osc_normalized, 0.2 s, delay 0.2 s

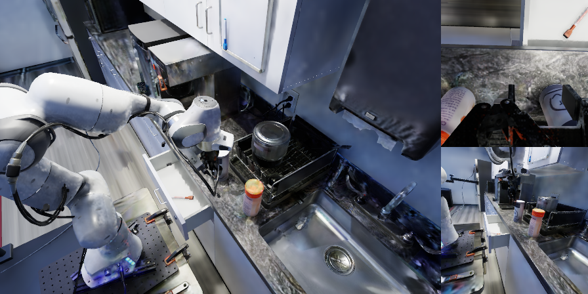R 405 -5 380, 1 2 -100, -1 100 2, 57. Camera 104 -521 1127, 40 58 -71, 83 -56 0

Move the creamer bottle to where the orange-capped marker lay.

[0.056, -0.127, 0.039, 0.004, 0.001, -0.001, -0.68]
